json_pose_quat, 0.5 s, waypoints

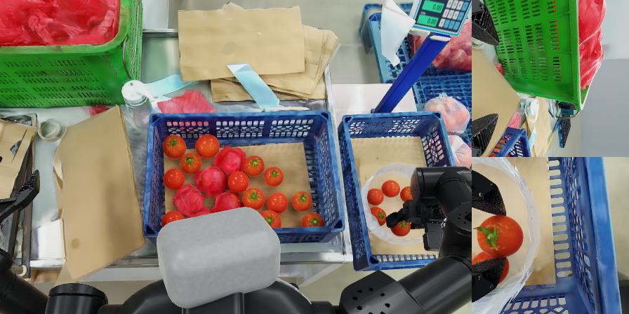R 302 -562 99, -8 4 -100, 8 100 4, 60. L 377 455 509, 90 -34 -26, -35 -94 1, 92. Camera 12 -26 1397, 38 -1 -92, -2 -100 1
{"right": {"position": [0.302, -0.562, 0.099], "rotation": [0.043, -0.040, -0.998, -0.020], "gripper": 0.060}, "left": {"position": [0.377, 0.455, 0.509], "rotation": [0.114, 0.780, -0.139, 0.599], "gripper": 0.092}}

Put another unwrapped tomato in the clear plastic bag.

{"right": {"position": [0.299, -0.562, 0.067], "rotation": [0.045, -0.039, -0.998, -0.019], "gripper": 0.056}}
